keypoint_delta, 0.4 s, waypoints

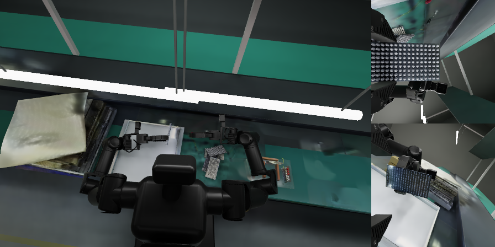R 51 1062 560, -97 22 12, 25 82 51, 95. L -83 1090 547, 100 3 6, 5 -94 -34, 68. Camera 1260, 2 86 51, 100 -2 0

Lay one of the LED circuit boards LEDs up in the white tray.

R520486504517609452540540502 L453482516505605524450570513
